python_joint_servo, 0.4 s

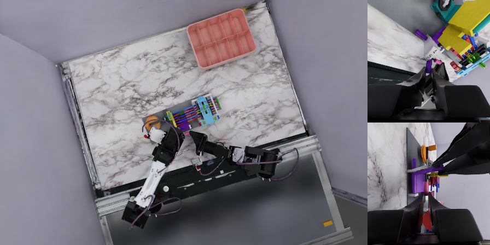R joints 62 103 18 73 6 -76, 229 13 79, 55 80 -22, 31 4 95, 12. L joints -42 83 61 -49 -4 -89, 222 78 117, 28 -16 -95, 69 -65 32, 14. Camera 228 49 1462, 5 -1 -100, -29 -96 0
right.servo_j([1.077, 1.801, 0.306, 1.278, 0.102, -1.326])
right.gripper.move(0.012)
left.servo_j([-0.733, 1.442, 1.062, -0.859, -0.062, -1.553])
left.gripper.move(0.014)

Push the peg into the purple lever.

right.servo_j([1.087, 1.807, 0.321, 1.261, 0.116, -1.319])
right.gripper.move(0.000)
left.gripper.move(0.000)
